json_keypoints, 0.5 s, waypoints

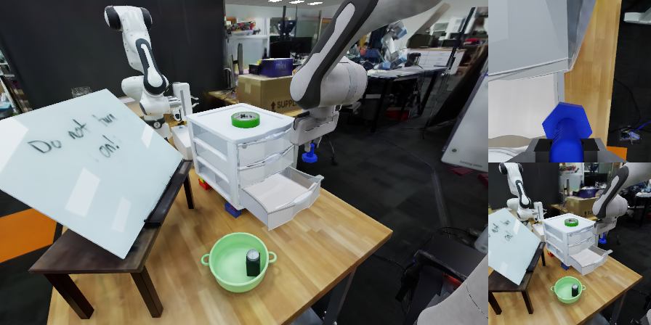R 487 -132 232, 0 0 -100, 10 -99 0, 21. Camera 74 387 536, 74 -45 -50, -54 -84 -3
{"arm": {"points": [487.4, -132.0, 351.8, 485.3, -111.2, 231.9, 489.5, -152.2, 231.8]}}

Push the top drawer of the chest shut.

{"arm": {"points": [450.7, -18.0, 309.7, 449.8, -8.1, 189.7, 451.9, -28.0, 189.7]}}
